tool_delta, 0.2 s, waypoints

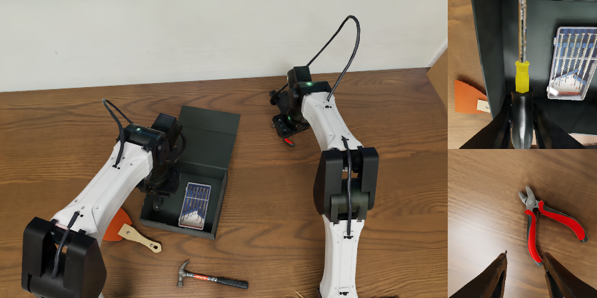R 184 809 479, -9 98 17, 90 1 43, 36. L -164 751 266, -6 100 -3, 99 6 -16, 19. Camera 870, 0 89 46, 100 0 0

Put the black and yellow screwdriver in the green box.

R500500500499499501499 L493508495502503504484
